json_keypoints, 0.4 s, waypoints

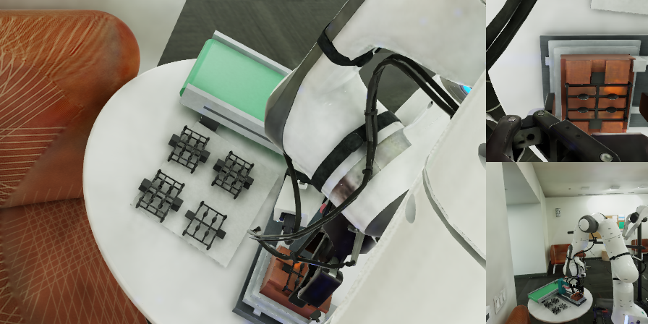R 297 -292 63, 0 0 -100, 79 -62 0, 84. Camera 0 197 702, 52 -50 -69, -30 -86 40
{"arm": {"points": [297.2, -292.3, 183.1, 255.6, -260.0, 63.3, 337.9, -324.4, 62.9]}}

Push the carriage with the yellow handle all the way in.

{"arm": {"points": [270.8, -296.5, 225.3, 253.6, -272.5, 104.6, 304.5, -312.0, 106.7]}}
